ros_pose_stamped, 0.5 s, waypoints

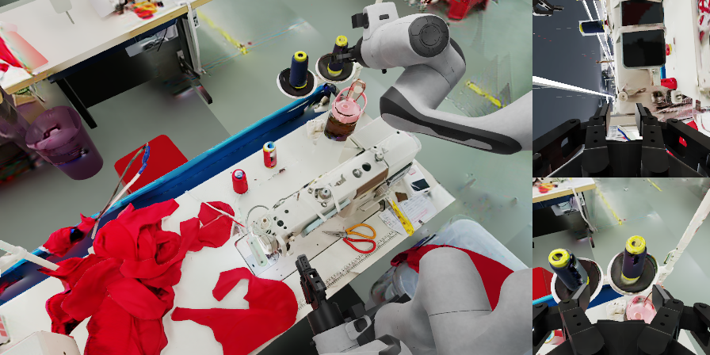R 599 -495 411, 65 -24 -72, -35 -94 0, 70. L 267 -104 206, 97 -25 -2, 0 7 -100, 30. Camera 143 91 1037, 40 -28 -88, -57 -82 0
right_pose: {position: {x: 0.5988, y: -0.4948, z: 0.4105}, orientation: {x: 0.913, y: -0.163, z: 0.368, w: 0.065}}
right_gripper: {position: 0.0698}
left_pose: {position: {x: 0.2667, y: -0.1039, z: 0.2061}, orientation: {x: -0.416, y: 0.580, z: -0.538, w: 0.448}}
left_gripper: {position: 0.0297}

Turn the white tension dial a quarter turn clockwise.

right_pose: {position: {x: 0.5987, y: -0.4946, z: 0.4105}, orientation: {x: 0.913, y: -0.163, z: 0.368, w: 0.064}}
right_gripper: {position: 0.0697}
left_pose: {position: {x: 0.2830, y: -0.1213, z: 0.2028}, orientation: {x: -0.483, y: 0.483, z: -0.630, w: 0.370}}
left_gripper: {position: 0.0296}
